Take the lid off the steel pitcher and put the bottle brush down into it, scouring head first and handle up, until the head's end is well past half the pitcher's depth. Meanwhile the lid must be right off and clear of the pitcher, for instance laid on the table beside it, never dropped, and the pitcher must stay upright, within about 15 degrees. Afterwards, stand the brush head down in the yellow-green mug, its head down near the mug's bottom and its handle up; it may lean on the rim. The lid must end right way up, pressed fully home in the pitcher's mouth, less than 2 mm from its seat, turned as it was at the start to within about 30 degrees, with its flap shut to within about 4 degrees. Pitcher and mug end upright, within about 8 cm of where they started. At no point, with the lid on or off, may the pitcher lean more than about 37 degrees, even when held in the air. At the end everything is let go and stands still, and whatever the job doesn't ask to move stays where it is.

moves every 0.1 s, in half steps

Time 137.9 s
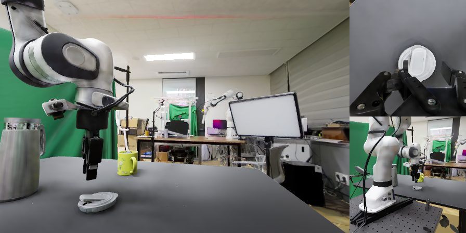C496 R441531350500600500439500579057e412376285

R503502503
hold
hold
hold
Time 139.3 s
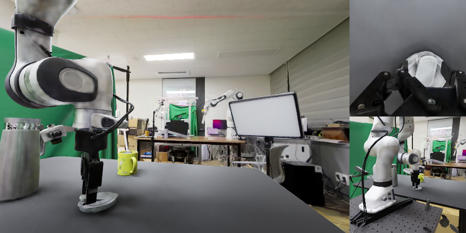C496 R442544349501600500437501578057e419382299

R499506506
R497502505
R497500503
R496500501
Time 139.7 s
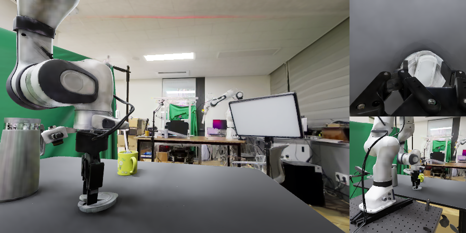C496 R442545349501600500437501577057e419383300

hold
hold
hold
hold
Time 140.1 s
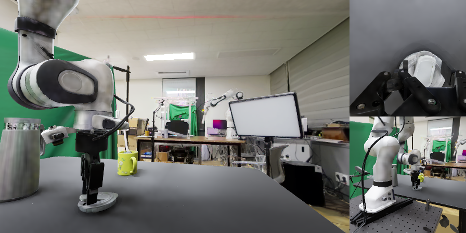C496 R442545349500600500436500577057e419383300

hold
R498500501500500500460
R497500503500500500460
R498500501500500500460
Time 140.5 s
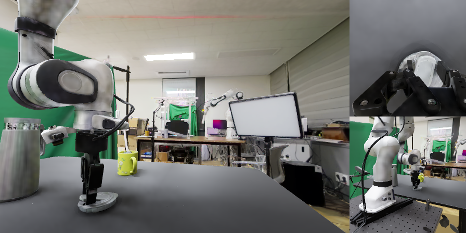C496 R442545350500600500436500577041e419383300

R498500501500500500460
R498498501498500500464
R498498500498500501468
R496486499498500501468
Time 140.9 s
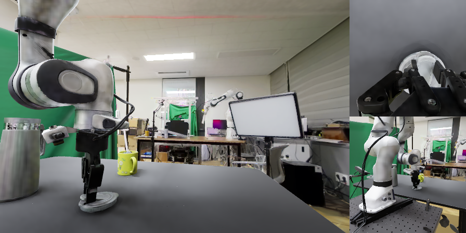C496 R442544350500600501436500577032e419382299

R496474499498500501468
R486446505498496501490
R477420511498494501490
R462386521496488501490
R446360528496484501490
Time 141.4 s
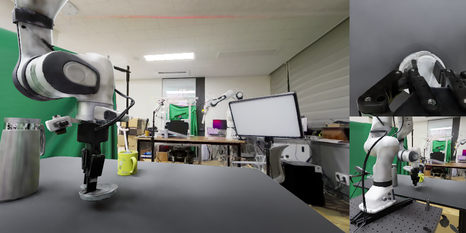C496 R439537353499600500433499575032e415379293

R431340536494478500490
R420330538494476500490
R416326539494474500490
R416326539494474499490
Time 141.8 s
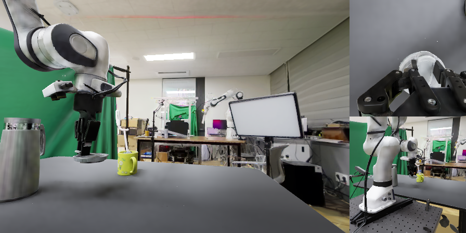C496 R428515361497600498424499565032e406374277

R415332536492474498490
R413340534492472500490
R402354521492470500490
R395366508491468502490
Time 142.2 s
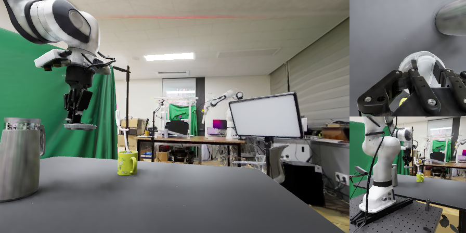C496 R414493368497600495415500553032e401373266

R377384490489464503490
R366396474489460503490
R367416464489460503490
R370432459491462502490
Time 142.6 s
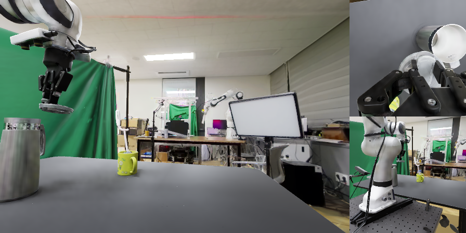C496 R394479366496599490406500534032e398373260

R394456461493470502490
R414476466493476502490
R444496476494486500490
R465508483494492500490
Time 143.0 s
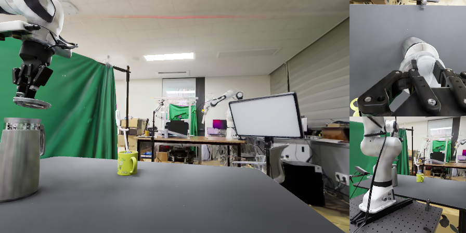C496 R380477363497599488402499522032e397373258

R483512487
R492514492
R496510493
R497504495
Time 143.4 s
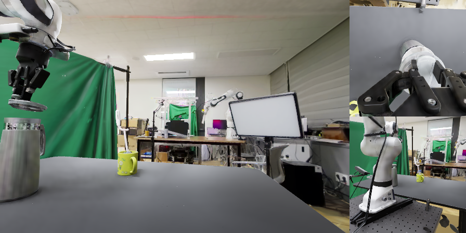C496 R379479362496599486402499520032e397373259

R497500495
R499496496
R499496498
R499496498
R499496498
R500496498
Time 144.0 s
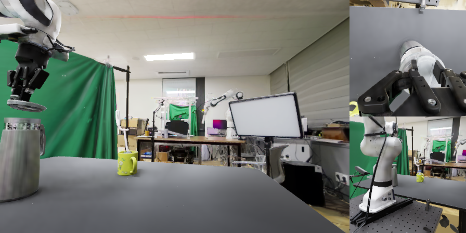C496 R378479362496599486402499520032e397373260

R502496499
R502496499
R502496499
R503496497
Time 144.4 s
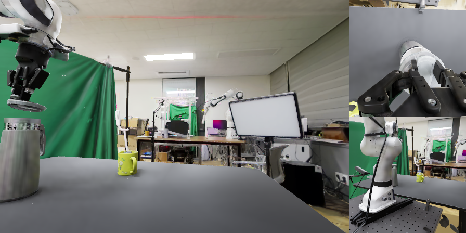C496 R378479362496599486402499520032e398373260

R503498497
R503498497
R501504494
R501510490
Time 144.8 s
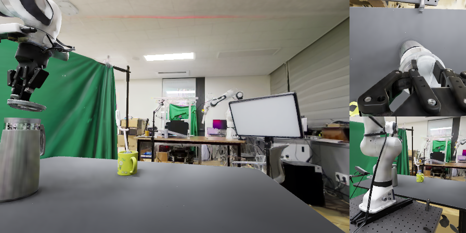C496 R378479362496599486402499521032e398373259

R500520485
R499530479
R501534480
R501536486
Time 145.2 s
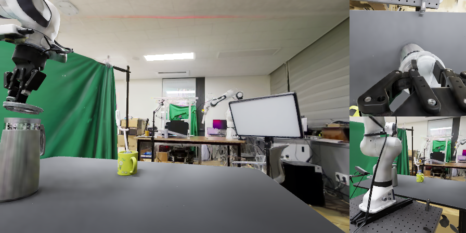C496 R378481360497599484402500521032e398373259

R501534494
R500534498
R499530504
R498530508
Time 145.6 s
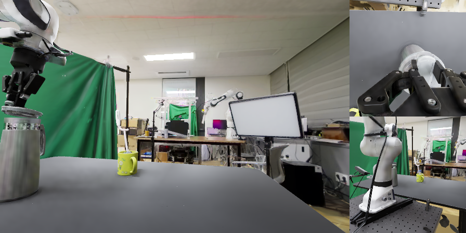C496 R378484359497599485402500521032e398373259

R498530508509500498490
R498532510511500497490
R497534505517500496490
R498532501520498495490
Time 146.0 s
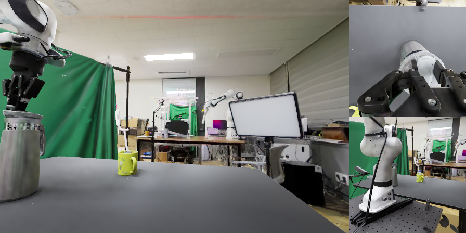C496 R378488360497599489402500522032e398373259

R501526496520498495490
R503520495520498495490
R504516493516500496490
R504512493509500496490
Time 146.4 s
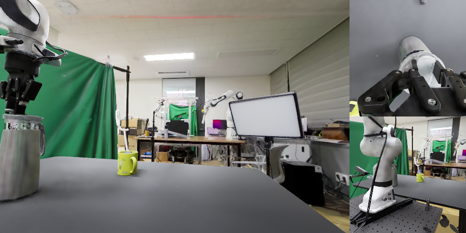C496 R378489360498600496402499521032e397373256

R503510495507500498490
R502510499
R502508499
R502508499
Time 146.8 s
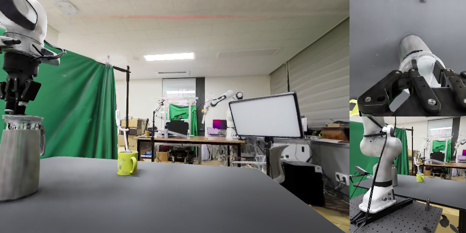C496 R378490360499600499402499522032e397373254

R501508496
R502506499
R502506499
R502506499
